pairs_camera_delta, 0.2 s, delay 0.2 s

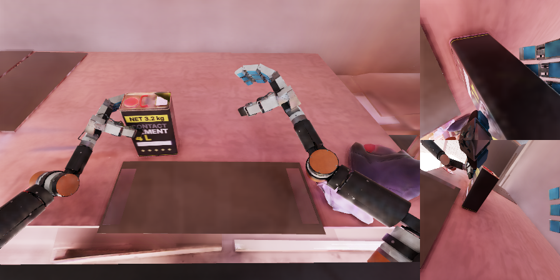R 112 -123 649, -83 36 43, -13 62 -78, 137, tips -101 -35 149, -160 -195 131, -133 -216 127, -103 -234 125. L -264 -58 731, 79 32 52, -22 -65 73, 83, tips -102 40 146, -125 156 144, -91 162 142, -55 163 136. Base. Head 0 47. Camera 642, 1 -68 -73

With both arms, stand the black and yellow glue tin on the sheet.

R: position x=+0 y=+0 z=+0 rotation rx=+0.0 ry=+0.1 rz=-0.1 grip=+3 thumb thumb_x=+0 thumb_y=-1 thumb_z=+0 index index_x=+0 index_y=+0 index_z=+0 middle middle_x=+0 middle_y=+1 middle_z=+0 ring ring_x=+0 ring_y=+1 ring_z=+0 | L: position x=+23 y=+0 z=+0 grip=-4 thumb thumb_x=+0 thumb_y=+0 thumb_z=+0 index index_x=+0 index_y=+0 index_z=+0 middle middle_x=+0 middle_y=+1 middle_z=+0 ring ring_x=+0 ring_y=+0 ring_z=+0 | base forward=+0 left=+0 turn_left=+0.0 | head pan=+0.1 tilt=-0.1
